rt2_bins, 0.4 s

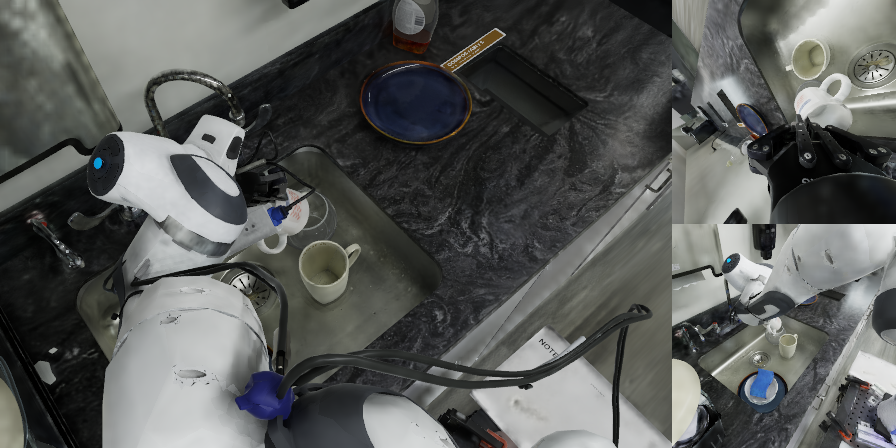R 620 -55 111, 4 -61 -79, 43 72 -54, 6. Camera 173 177 855, 40 -31 -86, -62 -79 0

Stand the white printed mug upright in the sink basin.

0 140 209 86 198 105 91 254
